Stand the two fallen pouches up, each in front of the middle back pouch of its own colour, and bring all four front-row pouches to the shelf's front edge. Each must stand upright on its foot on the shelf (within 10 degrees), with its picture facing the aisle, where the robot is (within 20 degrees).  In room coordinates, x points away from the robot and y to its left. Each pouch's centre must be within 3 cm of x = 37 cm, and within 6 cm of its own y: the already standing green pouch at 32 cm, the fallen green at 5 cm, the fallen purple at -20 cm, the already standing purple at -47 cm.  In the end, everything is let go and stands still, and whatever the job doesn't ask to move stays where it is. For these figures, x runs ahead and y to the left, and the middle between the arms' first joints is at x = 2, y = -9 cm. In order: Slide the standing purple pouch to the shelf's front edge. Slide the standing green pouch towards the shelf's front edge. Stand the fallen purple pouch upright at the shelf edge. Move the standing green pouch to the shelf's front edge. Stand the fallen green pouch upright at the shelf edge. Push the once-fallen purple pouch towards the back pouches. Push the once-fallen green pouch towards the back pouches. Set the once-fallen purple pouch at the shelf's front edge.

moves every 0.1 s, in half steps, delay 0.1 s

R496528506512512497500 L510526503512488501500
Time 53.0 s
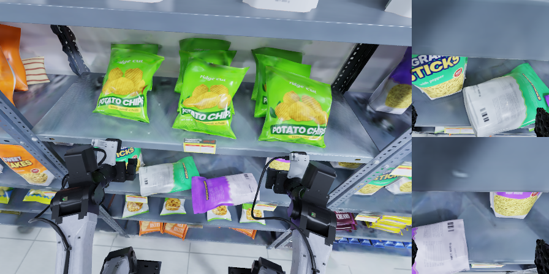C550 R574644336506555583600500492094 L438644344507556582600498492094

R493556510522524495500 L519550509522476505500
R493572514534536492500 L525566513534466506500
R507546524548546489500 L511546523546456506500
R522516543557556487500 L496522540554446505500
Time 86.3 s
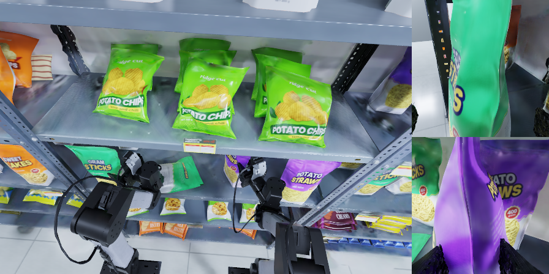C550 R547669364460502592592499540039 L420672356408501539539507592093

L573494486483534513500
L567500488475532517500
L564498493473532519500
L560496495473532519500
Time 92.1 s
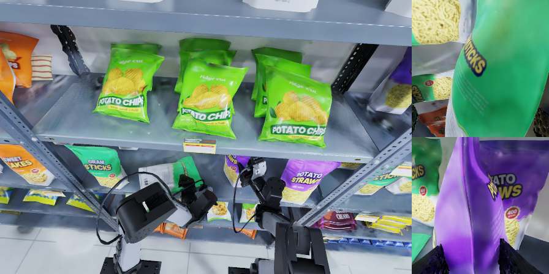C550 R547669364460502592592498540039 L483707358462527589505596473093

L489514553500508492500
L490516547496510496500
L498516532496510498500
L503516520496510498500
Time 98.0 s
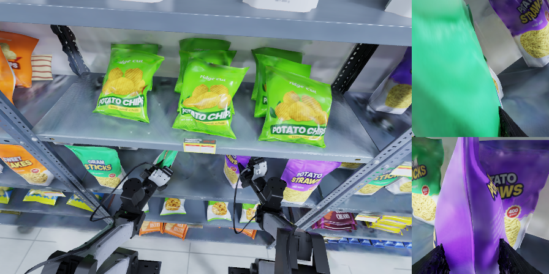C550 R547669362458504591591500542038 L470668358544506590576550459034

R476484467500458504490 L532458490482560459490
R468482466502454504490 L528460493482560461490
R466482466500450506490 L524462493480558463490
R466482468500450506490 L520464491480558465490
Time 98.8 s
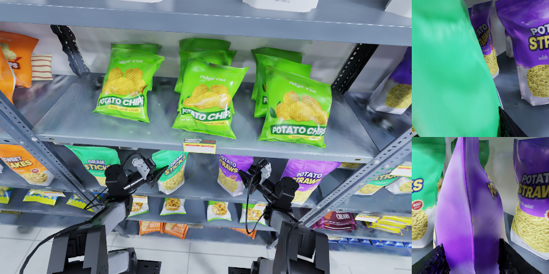C550 R544669355430503572572506570038 L470667356577505563562517423033

R478482471502456504490 L505468486491552482490
R481486475500462504490 L503468488495544488490
R483490477498464504490 L498474492495542490490
R487492477496466504490 L494482494494542492490
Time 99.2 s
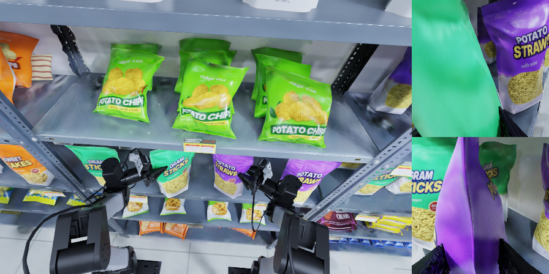C550 R542667351419501558558506581038 L471665354589502545545508411033

R489494479496470504490 L490488497492540492490
R493494486494478502490 L492492496492530494490
R496496492494486502490 L494496496490520495490
R498496498494492502490 L496500498490514495490
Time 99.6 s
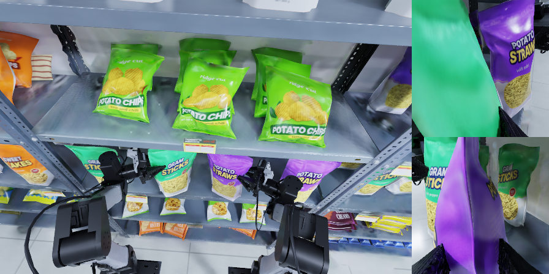C550 R540667348412500547547505588038 L470664354594501533533508406033

R500498504494496502490 L496500504490510495490
R502502506492498504490 L494498506490508497490
R504504508490500505490 L494498508490508497490
R504504508490500505490 L494498508492506496490
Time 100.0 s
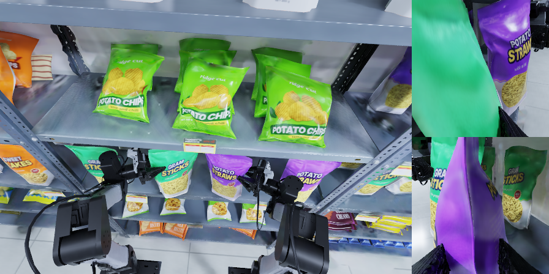C550 R539666347410500544544504590038 L470664353596500530529507405033

R502502506492502502490 L494500504492504496490
R502502504494502502490 L498504500492502496490
R502506502494502502490 L500502498494502498490
R500502500
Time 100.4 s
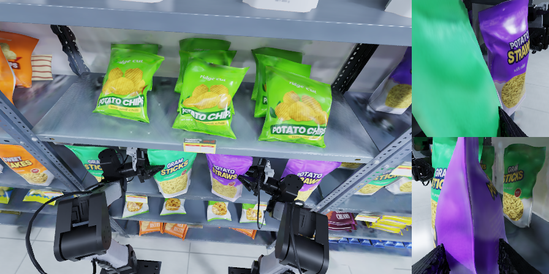C550 R540666348410500544544508590038 L469664354596500528528503404033

hold
hold
hold
hold
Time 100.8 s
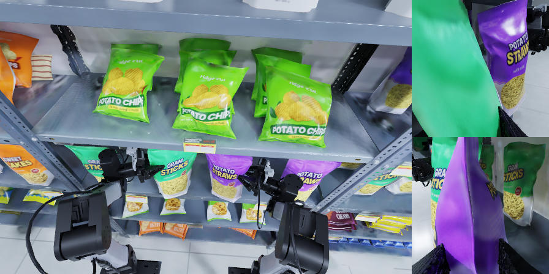C550 R540666348410500544544510589038 L469664354596500528528503404033

hold
hold
L502496498
L502496498
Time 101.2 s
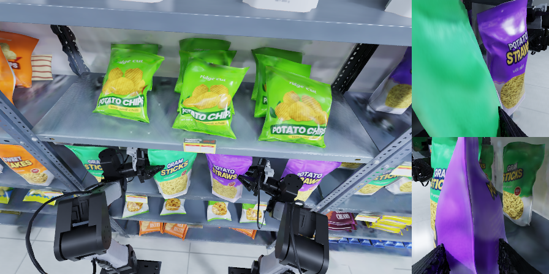C550 R540666348410500544544509589038 L469664354596500528528502404033

L502496498
L502496498
L502496496
L502496496
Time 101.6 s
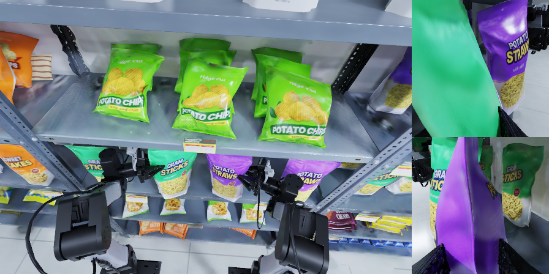C550 R540666348411500545544508589038 L469664354596500528528502404033

L502496498
R496518504498502500490 L508512498506496502490
R492532508496506498490 L514526497508492506490
R492532508494506500490 L514526497508490506490
R502532500494504500490 L506534496504490504490
R508528492 L498536500500488502490
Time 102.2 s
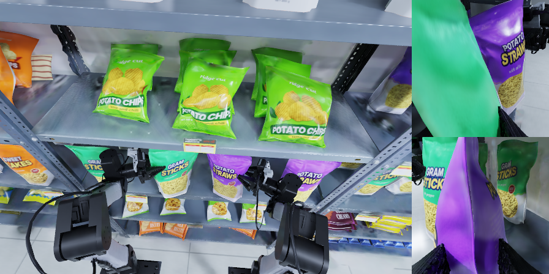C550 R540668349412501548548508587038 L470665353596500528528507404033

R511528487 L492534502500488502490
R513530485 L492532504500488502490
R515530485496496500490 L490532505500490502490
R515532485494494500490 L488532505498490502490
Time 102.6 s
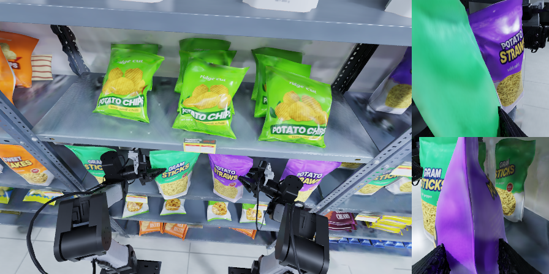C550 R542669349413501549549507587038 L470666352596500527527508404033

R513534485494492502490 L486534503496490500490
R511536483492492502490 L486536503492490500490
R507536486492492502490 L490536501492492498490
R503532486492494504490 L492536500490492499490
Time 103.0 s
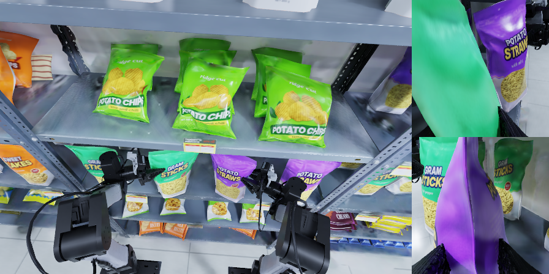C550 R544670348413501549549506587038 L469666353596500529529511405033

R499530488490494505490 L494534500490494499490
R499530490490494505490 L496532500490494499490
R500530492490494505490 L496532500490494499490
R498530492490494505540 L494532500490494499540
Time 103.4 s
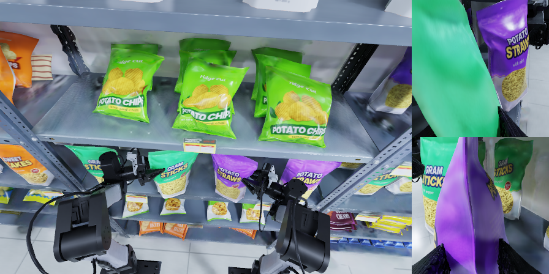C550 R545670347413500549549505587038 L469667353596500529529512405033

R496528492490494505540 L494530502490494499540
R494524492490494505540 L496528502490494499540
R496508494494496502520 L498522504492494498524
R496498496496496500515 L500514504494496500519
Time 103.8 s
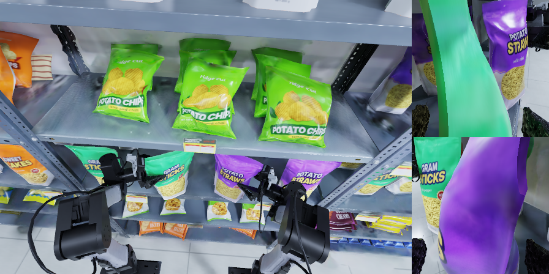C550 R545674347413501548548508587084 L468669352595500530530509405080

R496498496496498500506 L498506506498496500508
L498502508
L498502506
R500496500 L498500504
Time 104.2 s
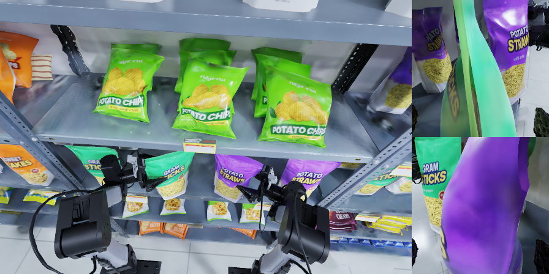C550 R545674346412501548547510587094 L468671352595501531531508405093

L500500502
hold
hold
R502496502
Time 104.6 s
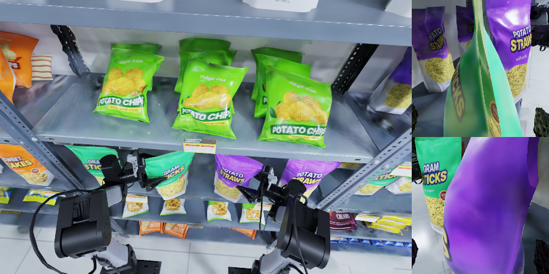C550 R545674346412501548547511587094 L468670353595501532532508405093

R502494502
R502494504
R500494504
R502494504
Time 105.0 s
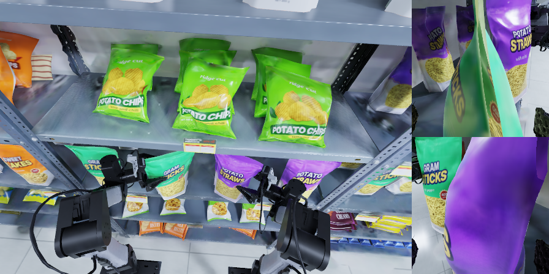C550 R545675346412502548548511587094 L468671353595501532532508405093

R502494504
R502496502
hold
hold
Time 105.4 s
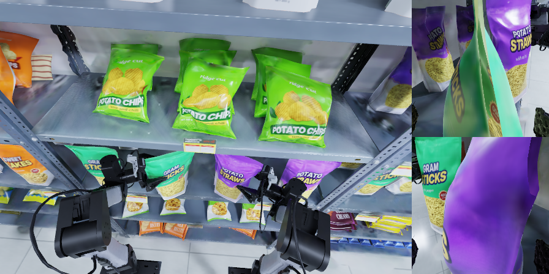C550 R545674346412502548548510587094 L468671353595501532532508405093

hold
R510528501504508496500 L496522494498492502500
R520558503508514492500 L491544490494482502500
R526582503509520489500 L487560487494476502500
R522608501500520492500 L483558491498474504500
R514620497494518494500 L482552499500472506500
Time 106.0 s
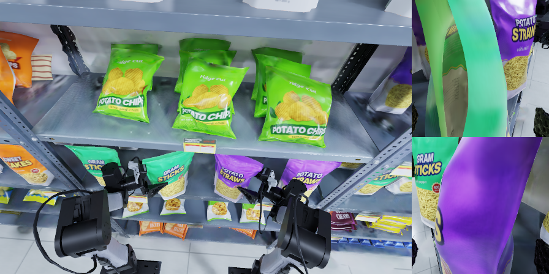C550 R547679347414502551551502586094 L468679349592503538538502407093

R508616498494516492500 L482550501500472506500
R506594496494514492500 L484538503500478504500
R504590494493512490500 L482536503502478506500
R504596492493512490500 L480534503504476506500
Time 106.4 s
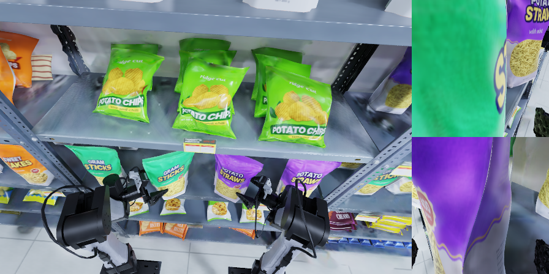C550 R548693348418506556557501582094 L466688348588506548548498412093

R503616490488512493500 L480544499502474506500
R501600490488512495500 L482534501504478506500
R508558502496512494500 L473508521510482505500
R517524513502510494500 L466490538512486505500
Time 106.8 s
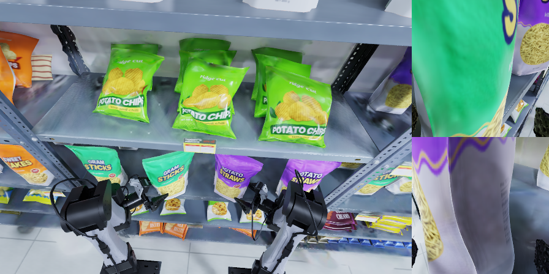C550 R549706348420511559560505580094 L465696346582509557557495418093

R523516521502512496500 L456484546512486505500
R532516528500514496500 L453484553510486505500
R536516532498516498500 L453486555508486504500
R538516534496518500500 L455492554504486502500
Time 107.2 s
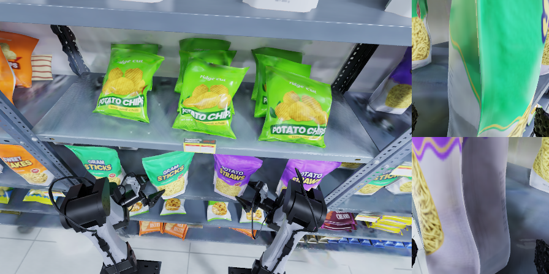C550 R551707350422512561562501579094 L460696351578508562562498422093

R536518534494518502500 L455494558504486502500
R534516534494518502500 L455492562504484504500
R525514525496516500500 L465492550504486504500
R519514515496512500500 L474492535504488504500
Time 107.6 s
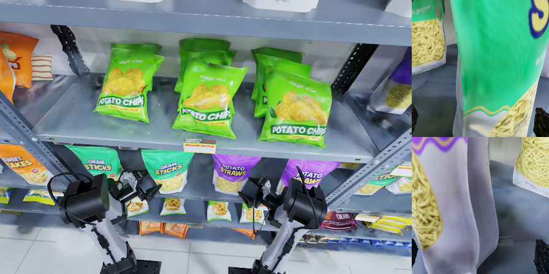C550 R555707356425512566566500575094 L455696357576508565565499424093

R512516505496510502500 L481494523502492502500
R510516503496508502500 L483494519502494502500
R517504479494516502500 L478486505500488506500
R522490457494524500500 L471480489496482508500
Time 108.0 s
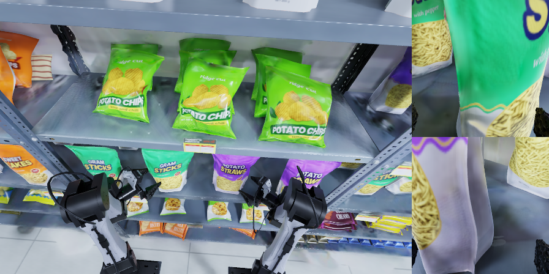C550 R557707357427513568568500573094 L454696358574508567567498426093

R517466439492526500500 L471468476497478510500
R509434439498522496500 L476466463497478510500
R504438460500514496500 L488482467494486508500
R498450458492512502500 L494486464490488505500
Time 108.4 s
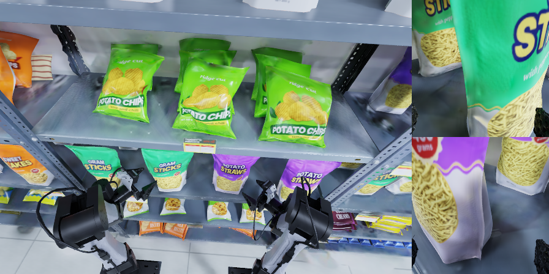C550 R560699350436514576576498564094 L450690355566511574575501434093

R494470454484512507500 L496486464490488503500
R491472448482512507500 L498480462492488502500
R492488460484508507500 L501490472494492502500
R492502466482508509500 L501496476492492500500
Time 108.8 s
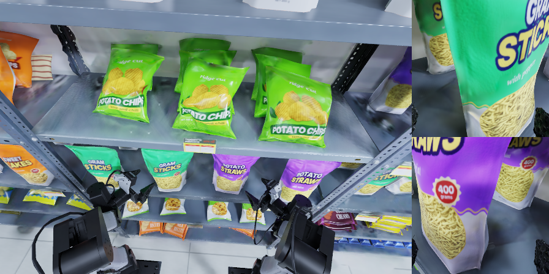C550 R560687345441513580580494560094 L449685351560514578579502439093

R492514466481508511500 L501500476492494500500
R492504466482508509500 L501494476494494502500
R492498470488506507500 L501490480496494502500
R493506474488504507500 L501496482
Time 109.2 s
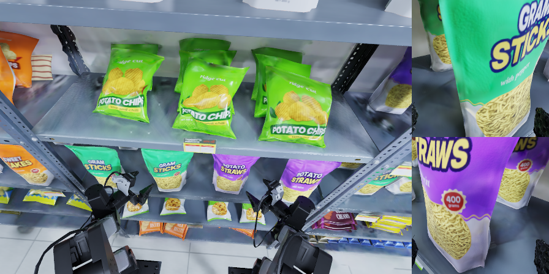C550 R560684342444515582582496557094 L448684348557516580581501442093

R495512478486504507500 L501500482
R495510478488504507500 L501500482496496500500
R495504480492504504500 L503496482
R495500482494504504500 L503494484
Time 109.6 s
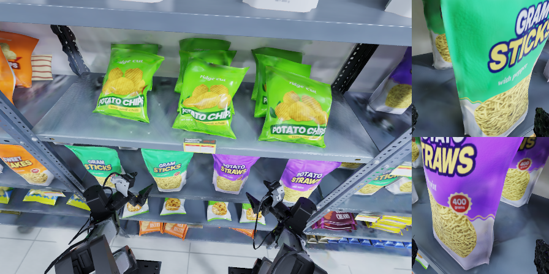C550 R560682340446517582583499555094 L448683347555517581583500444093

R495504486494502504500 L503498488500498502500
R497510488492502504500 L503502490
R497514490492500504500 L504502492
R498512492494500502500 L504500492
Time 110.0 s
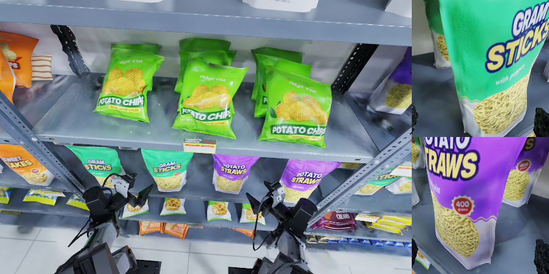C550 R560681339446517583584500554094 L448682346554517582584500445093

R498506494 L504498492
R498504496 L504498494
L502500496
hold
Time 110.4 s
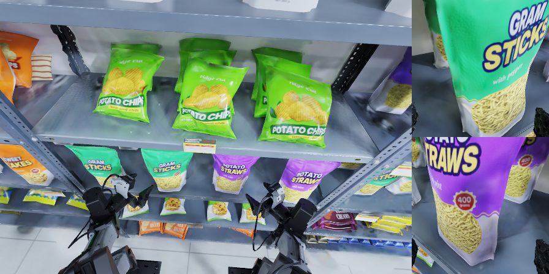C550 R559682338446519582584502554094 L448682345554517582584500445093

hold
hold
hold
hold
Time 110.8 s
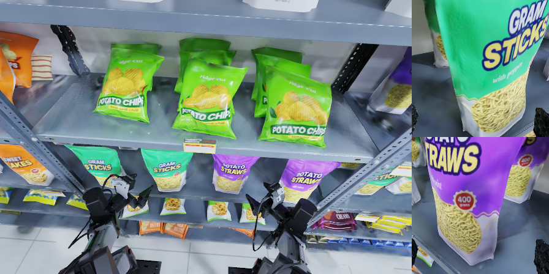C550 R559682338446519582584502554094 L448682345554518582584501445093

R497488524504486506500
R497474550508472508500
R494456572515460511500
R490438583521452511500
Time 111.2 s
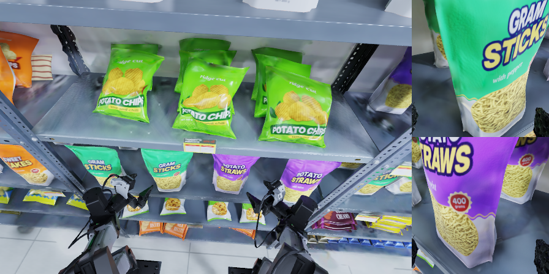C550 R561683342442518580581505558094 L448682345554518582584501445093

R474430569524450509500
R463434560522446509500
R444448541517446511500
R431460528511444511500
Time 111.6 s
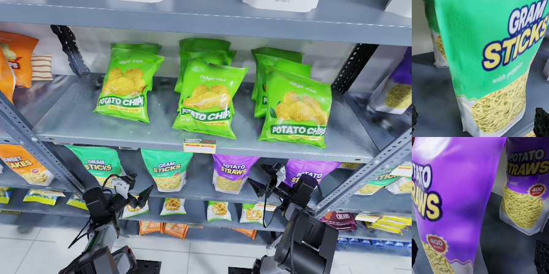C550 R559675355426509566567503574094 L448682345554518582584501445093

R431474514507454510500
R436480507504464508500
R458488502504478506500
R476492501502486504500
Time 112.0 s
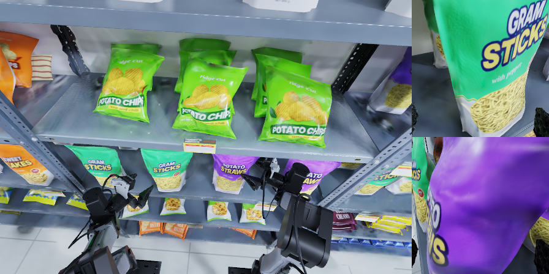C550 R550671358414504551551502586094 L448682345554518582583501445093

R488496501500490504460
R490502499498492504460
R490508499496492504460
R490510497496494502460
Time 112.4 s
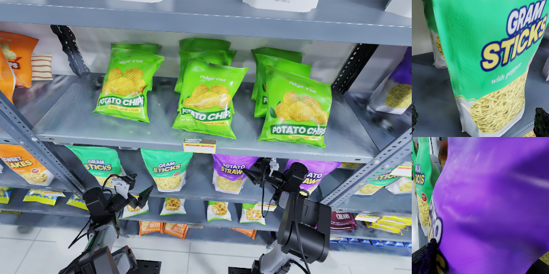C550 R549669359413502548548500587051 L448682345554517582583501445093

R490510497496496502460
R494512502498498500464
R494512502498500500465
R494510502498500500465
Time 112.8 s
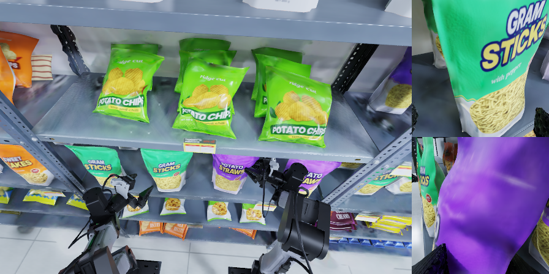C550 R548669358411501546546502589037 L448682345554517582583501445093

R496510502498500500465
R490494495
R485480489498498500490
R473482475498494500490
R468484466498492500490
R468486460500490500490
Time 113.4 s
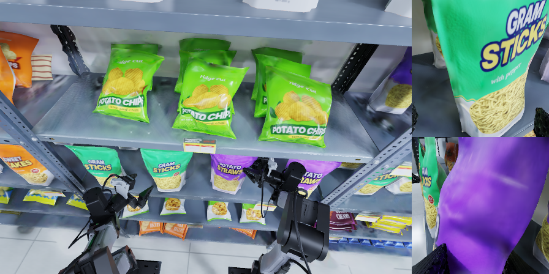C550 R546668357411502545545503589036 L448682345554517582583501445093

R478488465500492500490
R485496473500494500490
R489502475
R489506477500494500490
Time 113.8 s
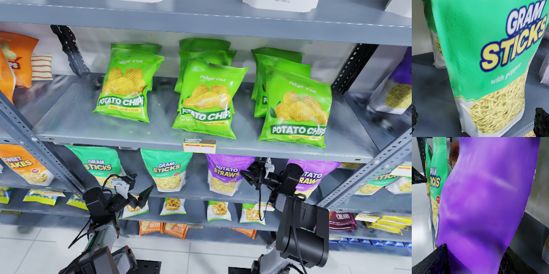C550 R543668355410502543543502590035 L448682345554517582583501445093

R489512477498494502490
R489518481498494502490
R489524481498494502490
R491528484496496502490
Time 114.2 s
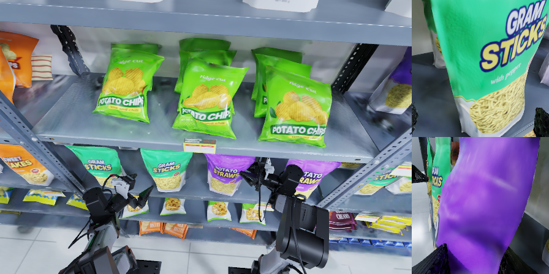C550 R542668353410502543543500590035 L448682345554517582583501445093

R493528486494496502490
R493528488492496502490
R493528488490498503540
R493528490490498503540
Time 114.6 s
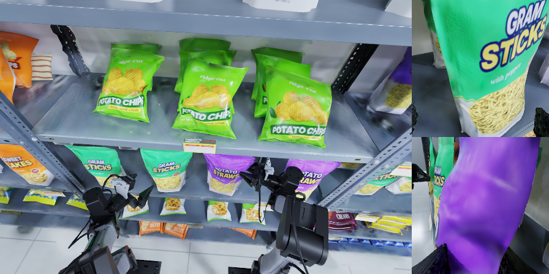C550 R542668353409501542542498591038 L448682345554517582583501445093

R493526490490498503540
R500510494494500502523
R504500496496500502517
R504496498498500500507
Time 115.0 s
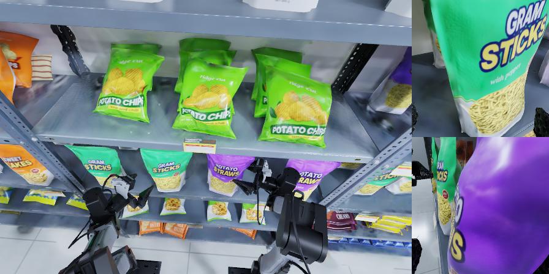C550 R540672352409502541541502591093 L448682345554517582583501445093

R504494498
R502494498
R502492498
R502488500
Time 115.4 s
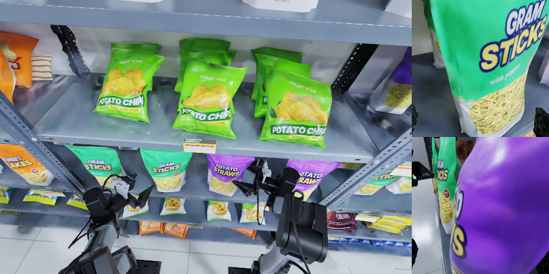C550 R540673351409502540540505591094 L448682345554517582583501445093

R502486500506500498500
R502486502506500498500
R502490502
R504494504
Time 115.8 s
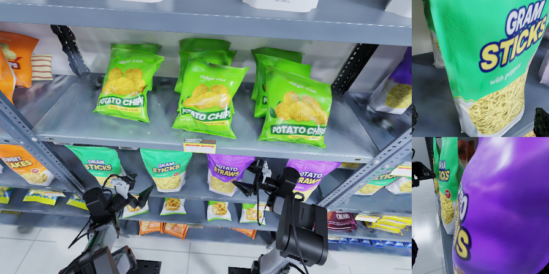C550 R540673351408502540540504592094 L448682345554517582583501445093

R502494504
R504494504
R502496504
hold
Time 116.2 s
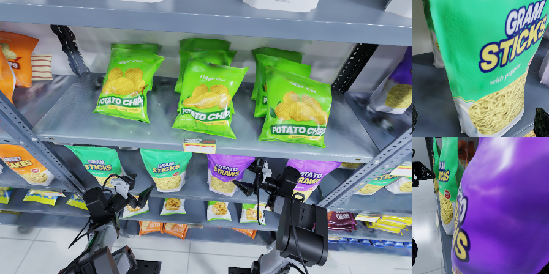C550 R540672351408502540540503592094 L448682345554517582583501445093

hold
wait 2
R499496512496500502500
R497494524492500502500
R498492534488502505500
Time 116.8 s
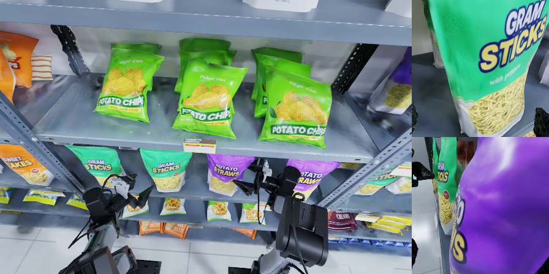C550 R541671352408502540540502592094 L448682345554517582583501445093

R496498538482502507500
R493512528480502507500
R493522520480502507500
R495526514480504507460
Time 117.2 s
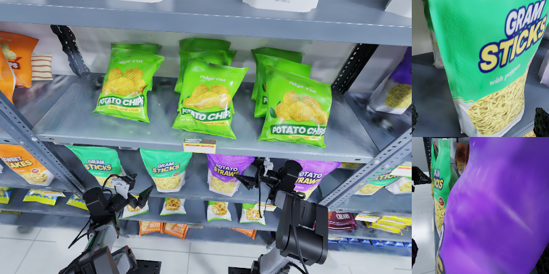C550 R541667356408502539539502592094 L448682345554517582583501445093

R497524512484504507460
R497524512484504505460
R495524512488504505460
R496516508492504502460
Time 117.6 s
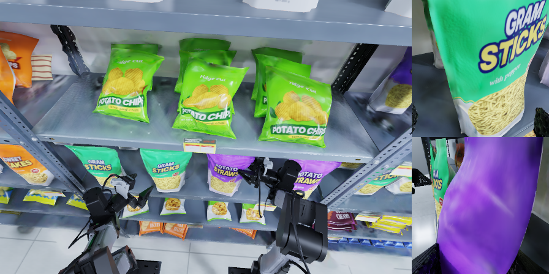C550 R541668356408502539539506592042 L448682345554517582583501445093

R496516506494502502462
R496516504494502502462
R496514504494502502462
R496494500
